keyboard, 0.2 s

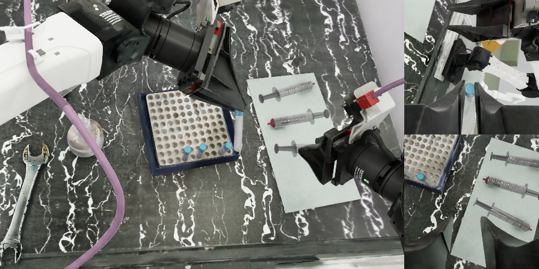R 272 539 236, -45 51 73, 85 1 52, 36. L 120 451 260, 93 32 -17, 25 -91 -33, 14. Camera 703, 13 90 41, 99 -14 0

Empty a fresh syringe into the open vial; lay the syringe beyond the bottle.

L> d14 r4 w37 i24 q2 l3 x14
